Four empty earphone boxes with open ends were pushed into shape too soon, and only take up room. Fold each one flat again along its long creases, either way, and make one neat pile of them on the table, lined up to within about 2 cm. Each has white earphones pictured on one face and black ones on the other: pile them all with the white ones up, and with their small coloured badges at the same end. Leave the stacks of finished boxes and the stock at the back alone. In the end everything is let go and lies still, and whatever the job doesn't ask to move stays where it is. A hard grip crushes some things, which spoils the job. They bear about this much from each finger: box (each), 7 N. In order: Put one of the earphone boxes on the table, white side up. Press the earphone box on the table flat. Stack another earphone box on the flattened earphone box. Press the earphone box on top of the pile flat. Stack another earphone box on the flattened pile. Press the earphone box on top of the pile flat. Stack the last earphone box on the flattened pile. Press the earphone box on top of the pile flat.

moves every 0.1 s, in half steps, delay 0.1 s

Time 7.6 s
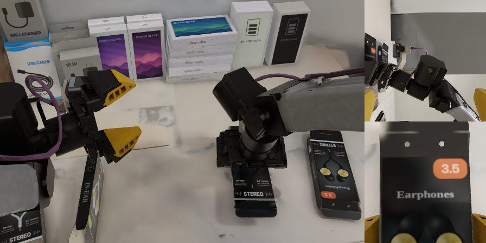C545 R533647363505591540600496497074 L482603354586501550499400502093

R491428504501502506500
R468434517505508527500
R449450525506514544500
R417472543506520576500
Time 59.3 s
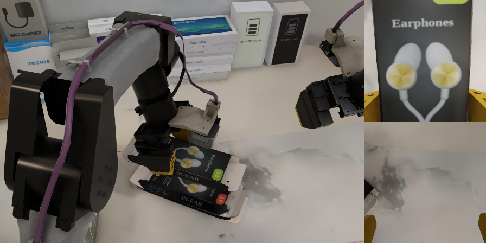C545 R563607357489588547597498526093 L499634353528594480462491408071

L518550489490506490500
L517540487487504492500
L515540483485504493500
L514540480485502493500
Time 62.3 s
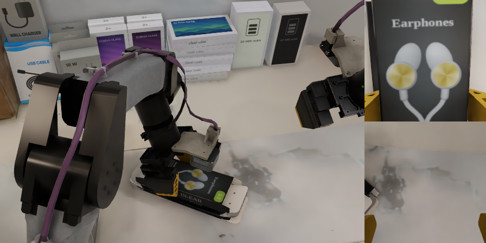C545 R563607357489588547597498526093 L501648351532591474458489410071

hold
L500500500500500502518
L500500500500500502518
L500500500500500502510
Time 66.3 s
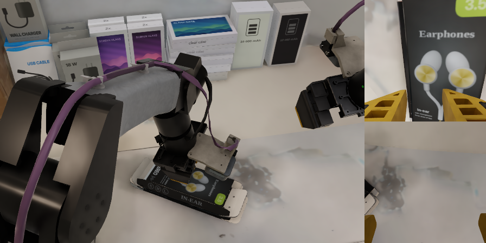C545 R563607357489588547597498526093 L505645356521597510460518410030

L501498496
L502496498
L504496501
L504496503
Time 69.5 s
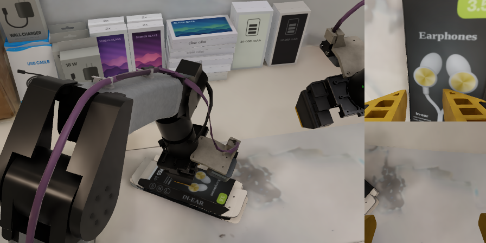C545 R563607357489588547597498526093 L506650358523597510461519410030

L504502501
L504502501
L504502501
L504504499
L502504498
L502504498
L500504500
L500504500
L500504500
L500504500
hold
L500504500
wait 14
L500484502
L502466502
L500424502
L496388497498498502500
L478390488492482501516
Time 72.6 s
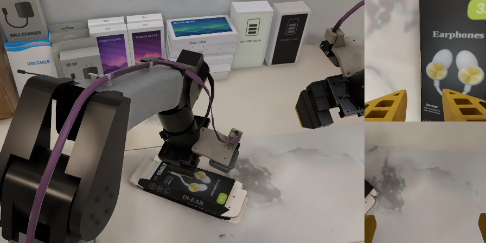C545 R563607357489588547597498526093 L508644361524596512461521410030

L458402476487468502516
L429426464479440502508
L406428468477418502500
L393424474479400502500
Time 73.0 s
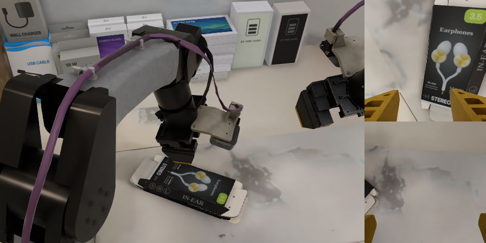C545 R563607357489588547597498526093 L504633360523597510477516404045

L387420473481390503500
L390424467483386503500
L393430462483384503500
L396442458483382503500
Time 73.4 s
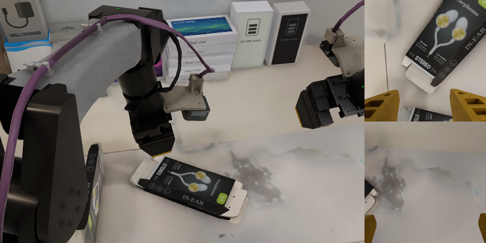C545 R563607357489588547597498526093 L490627359518598511522507403045

L397456454483382503500
L398472448485380503500
L399486443483380505500
L402496437483382505500
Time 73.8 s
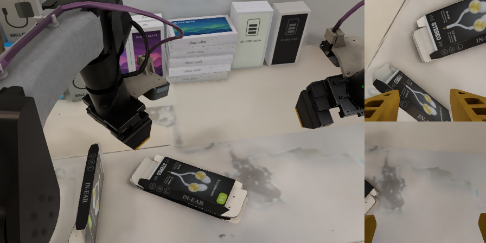C545 R563607357489588547597498526093 L476621356512599512572500430045

L407502440487384506500
L421512443489400506500
L435518453495414507500
L455520471501442506500
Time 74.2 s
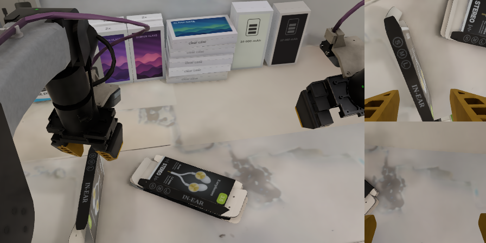C545 R563607357489588547597498526093 L462624346506600505599495485045

L468518486505462507500
L478504500509480508500
L481492503511488508500
L483488503511492508500
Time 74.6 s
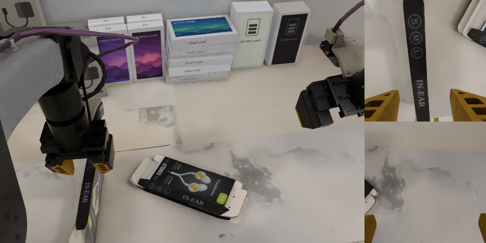C545 R563607357489588547597498526093 L459629343504600503600496504045

L484488499509496508500
L484486497507496505500
L484486497507498505500
L486486497507498505500
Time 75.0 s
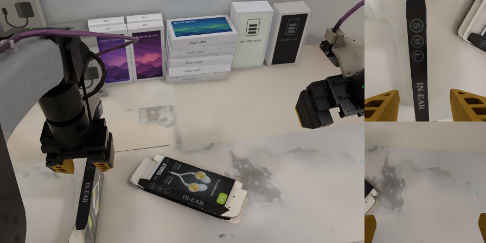C545 R563607357489588547597498526093 L459628344504600505600496505045

L488492498503498505500
L492498499
L496504499
hold
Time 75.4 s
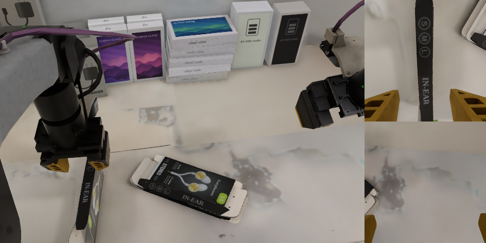C545 R563607357489588547597498526093 L458627343501600507600498506045

hold
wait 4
L504514499
L507524497
L507542497
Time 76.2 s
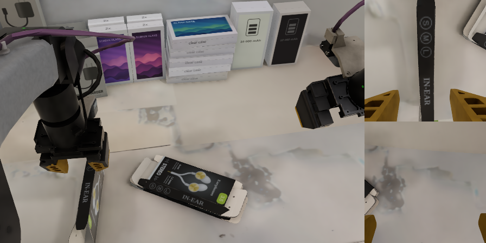C545 R563607357489588547597498526093 L457628343501600506600498507045

L508550499
L507550503
L507548507506502499500
L504534513507502495500
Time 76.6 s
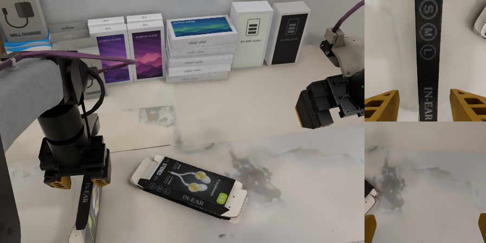C545 R563607357489588547597498526093 L457635340501600504600499507045

L504524513508502491500
L495510513508500479484
L490506510507498465484
L489502506505500452492
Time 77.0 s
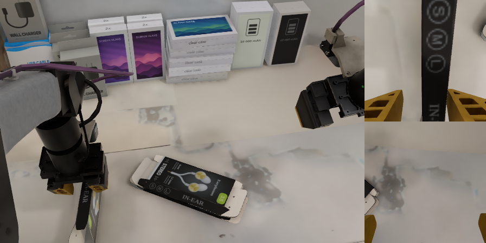C545 R563607357489588547597498526093 L456640341504600506599495510034

L495500505506504446500
L504504503505508440500
L509508504505510438500
L511510504506510436500
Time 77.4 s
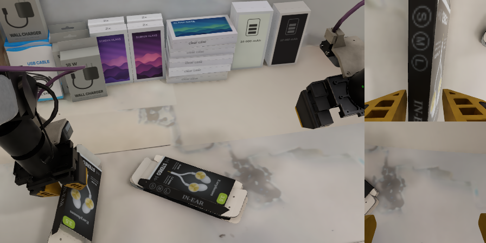C545 R563607357489588547597498526093 L449640341525596511595473516030

L511504504506508434500
L512498502508508434500
L512492502509508432500
L518490501509508443516
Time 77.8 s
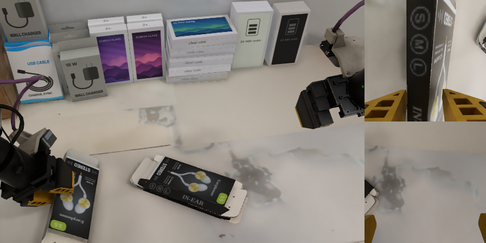C545 R563607357489588547597498526093 L445644341549586513585449517030

L522490502507508452516
L518496499506508469508
L511502498504508480500
L500506498500508498500
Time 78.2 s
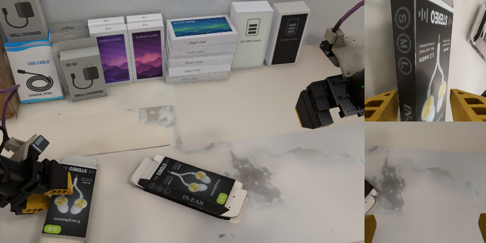C545 R563607357489588547597498526093 L444646341562577515576437514045

L494510497500508510500
L486512497498508524500
L480510498498508534500
L484498499498508542500
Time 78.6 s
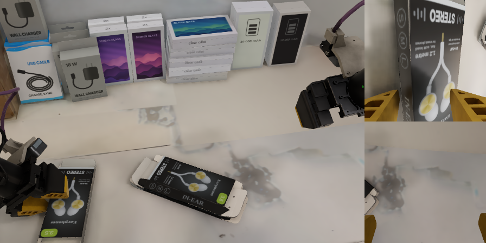C545 R563607357489588547597498526093 L441649340556582513581442513045

L490484500499508549500
L505462505499508551500
L515450507498506553500
L525452507498504553540
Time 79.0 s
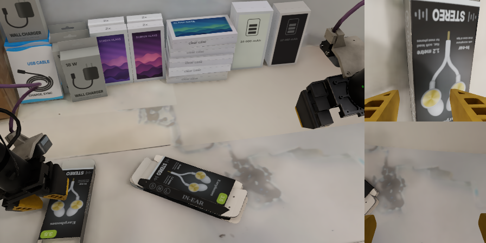C545 R563607357489588547597498526093 L441647340535593510593464510045

L528456505496502552540
L520470502497500546527
L512482500496498542508
L502488498498496530500
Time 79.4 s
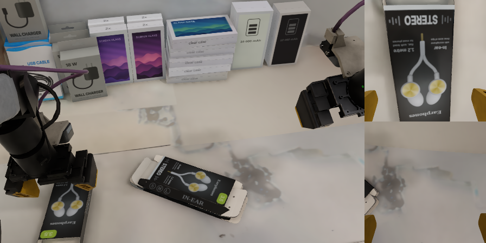C545 R563607357489588547597498526093 L446641341514599508599485505088

L498490498499496518500
L496490499500498510500
L498490500
L502490500
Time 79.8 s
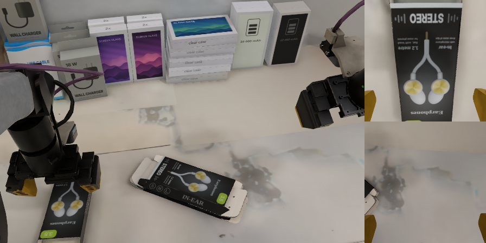C545 R563607357489588547597498526093 L446641341502600506600497507092

L504490501
L506490501
L506490501
L504494501
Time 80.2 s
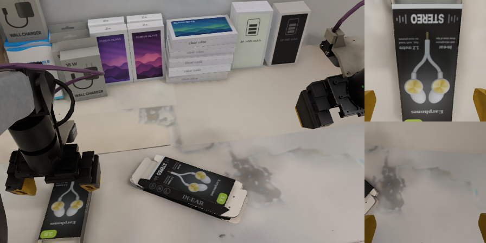C545 R563607357489588547597498526093 L446641341501600506600498507092

L502496500
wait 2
L503508493
L505518487
L505532483500502498500
L503542486
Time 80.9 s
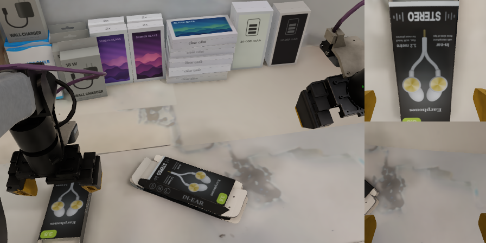C545 R563607357489588547597498526093 L447641340501600506600498506092

L501542496
L499528506506502501500
L498526510506502501500
L499526508
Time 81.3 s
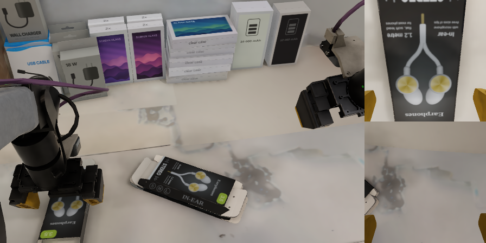C545 R563607357489588547597498526093 L447645337502600505600498506092

L499530504
L500532502
L499532504
L499526504
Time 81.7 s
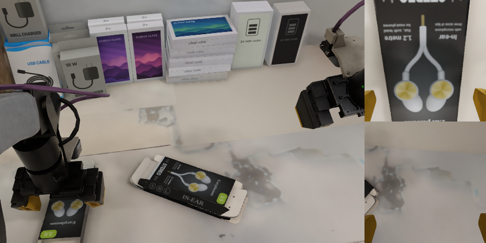C545 R563607357489588547597498526093 L447647337501600506600498506092

L499526504
L500526502
L500524500
L500524500
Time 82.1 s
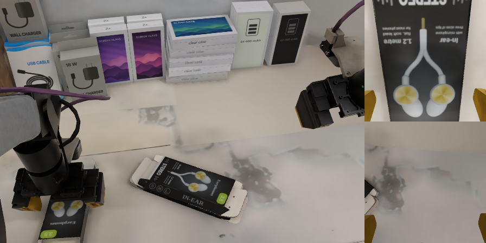C545 R563607357489588547597498526093 L447648338501600507600498506092

L500522500
L500522500
L500522498
L500520498
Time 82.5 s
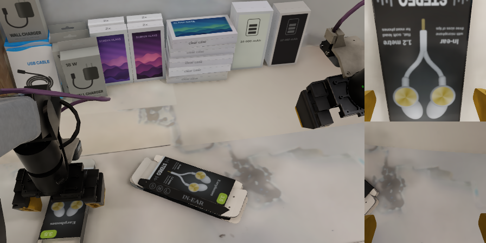C545 R563607357489588547597498526093 L447649338501600508600498506092

L500516500
L500512500
L500508498
hold
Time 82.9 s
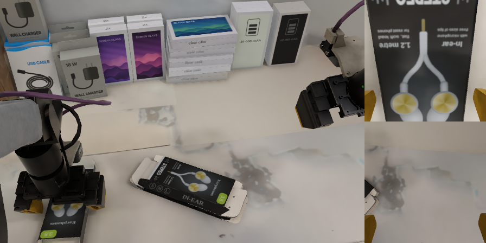C545 R563607357489588547597498526093 L447651338501600507600498506092

hold
hold
L500498500500500500478
L500498500500500500478
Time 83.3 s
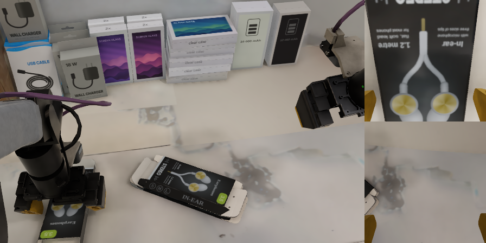C545 R563607357489588547597498526093 L447651338501600507600498506087

L500496500500500500488
L500492500
L500480502
L499468504
L499458506
L499446506
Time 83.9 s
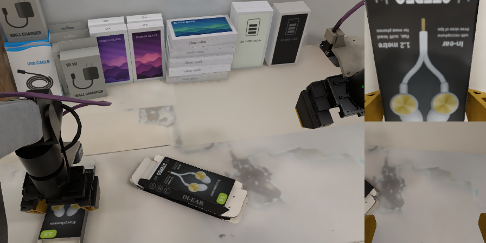C545 R563607357489588547597498526093 L447651338501600507600498506071

L499452504
L500462500
L501468496
L498470498
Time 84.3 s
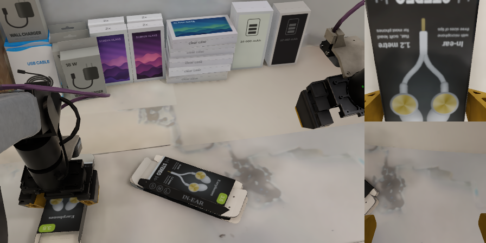C545 R563607357489588547597498526093 L447648339501600507600498506071

L500470500
L500470502
L500472502
L500478500
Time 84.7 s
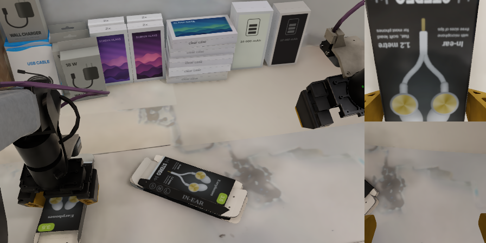C545 R563607357489588547597498526093 L447647339501600506600498506071

L500484498
L500492500
hold
hold
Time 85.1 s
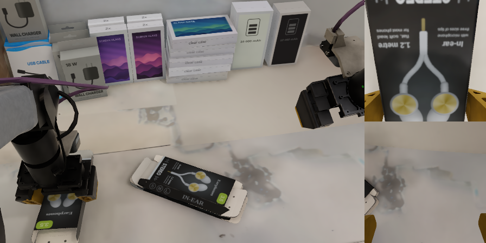C545 R563607357489588547597498526093 L447644338501600507600498506071

hold
L500488502
L499474504
L509452508498494500500
L518438512498488500500
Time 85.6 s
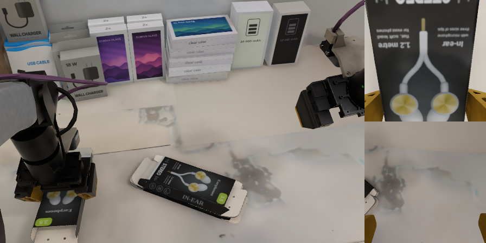C545 R563607357489588547597498526093 L447642339501600508600498506071

L540442516494474499500
L556456515490460498500
L578480517484444499500
L592504521480430500500
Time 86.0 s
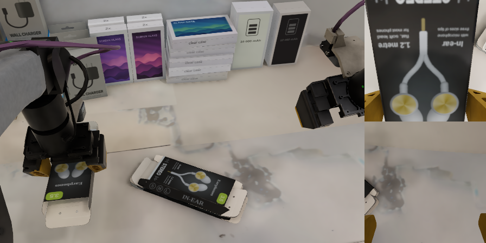C545 R563607357489588547597498526093 L452631344501599512599498511071

L602526521477420502500
L605530515477414504500
L606528510482410507500
L607526506486408510500
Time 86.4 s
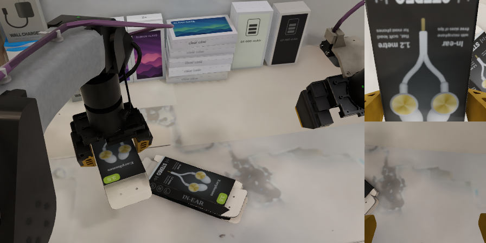C545 R563607357489588547597498526093 L474628351499600507591498541071

L609530496488408512500
L610534488487408514500
L595538481489414514500
L582540477491422517500
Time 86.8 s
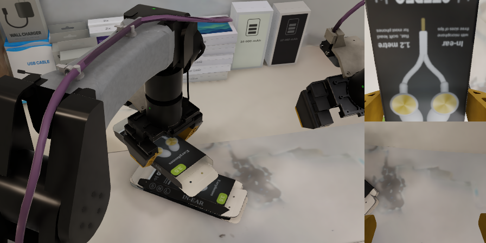C545 R563607357489588547597498526093 L493627352496600505574500567071

L551554479491434517500
L531568485491446515500
L506582489492462513500
L493588495492474513500
